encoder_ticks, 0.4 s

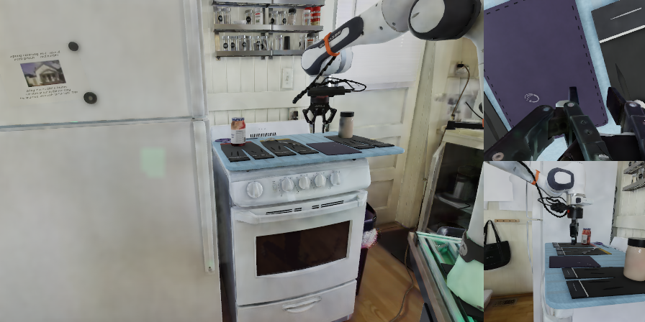R joints -19 14 -30 -99 7 111 25, 449 436 125, 0 0 -100, -23 97 0, 34. Camera -641 331 311, 88 37 -28, 38 -92 -4
1832,2207,1709,927,2128,3306,2338,34

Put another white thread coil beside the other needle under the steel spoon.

1780,2215,1673,896,2145,3335,2374,34
